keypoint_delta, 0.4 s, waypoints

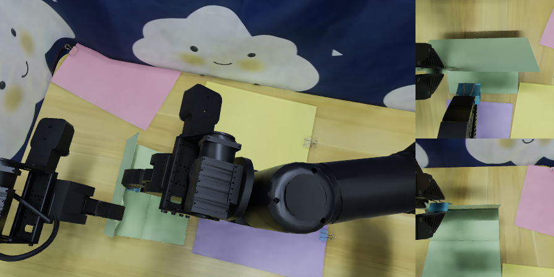R -123 581 93, -55 83 10, 82 55 -15, 21. L -173 620 45, 28 96 -5, 94 -29 -17, 9. Camera 793, 0 96 29, 100 0 0

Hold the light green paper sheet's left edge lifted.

R499500500503503501495498502 L503500500492502500509498497
